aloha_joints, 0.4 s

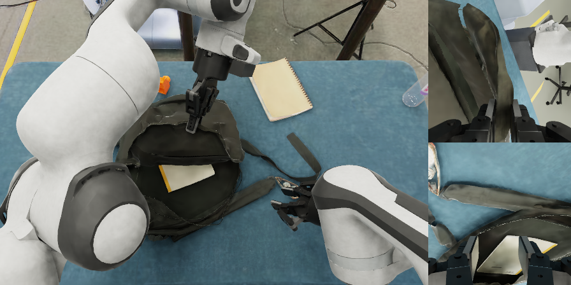R joints 29 -21 -24 -169 76 159 23, 369 -174 141, 35 51 -79, -73 67 11, 36. L joints -6 55 -36 -48 20 47 39, 507 34 266, -70 30 -65, -55 35 76, 12. Camera 210 -9 852, 39 0 -92, 0 -100 0
[-0.107, 0.958, -0.631, -0.835, 0.341, 0.819, 0.675, 0.14, 0.500, -0.359, -0.425, -2.943, 1.328, 2.772, 0.401, 0.42]

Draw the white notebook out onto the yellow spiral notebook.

[-0.102, 0.954, -0.633, -0.843, 0.339, 0.826, 0.676, 0.00, 0.512, -0.347, -0.425, -2.936, 1.361, 2.777, 0.384, 0.43]
